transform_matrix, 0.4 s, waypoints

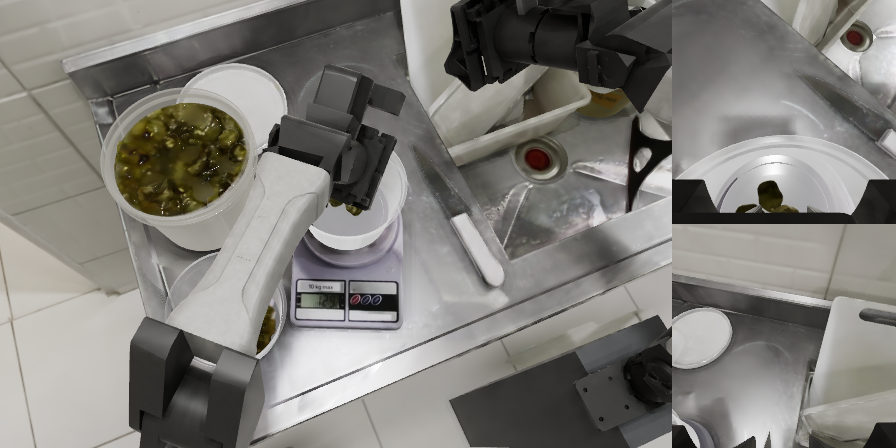R 440 -222 220, 78 21 -59, 25 -97 0, 46. L 379 -47 80, 25 -44 -86, -75 -65 12, 39. Camera 84 99 764, 35 -14 -92, -38 -93 0
right matrix: 0.575 0.252 0.778 0.440 0.146 -0.968 0.206 -0.222 0.805 -0.005 -0.593 0.220; gripper: 0.046
left matrix: 0.612 -0.751 0.248 0.379 -0.619 -0.650 -0.441 -0.047 0.492 0.116 -0.863 0.080; gripper: 0.039

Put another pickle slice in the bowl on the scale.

right matrix: 0.574 0.253 0.779 0.440 0.146 -0.968 0.206 -0.222 0.806 -0.004 -0.592 0.220; gripper: 0.045
left matrix: 0.596 -0.764 0.249 0.374 -0.629 -0.637 -0.446 -0.053 0.499 0.109 -0.859 0.081; gripper: 0.036
